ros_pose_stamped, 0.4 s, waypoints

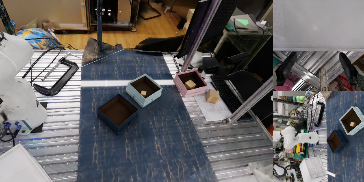R -9 -445 185, 0 1 -100, 65 -76 -1, 82. Camera 317 -508 773, 22 63 -74, 97 -17 15
pose: {position: {x: -0.0093, y: -0.4447, z: 0.1847}, orientation: {x: -0.938, y: -0.347, z: -0.002, w: 0.006}}
gripper: {position: 0.0820}

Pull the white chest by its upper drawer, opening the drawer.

pose: {position: {x: 0.0011, y: -0.4367, z: 0.1406}, orientation: {x: -0.939, y: -0.345, z: -0.004, w: 0.001}}
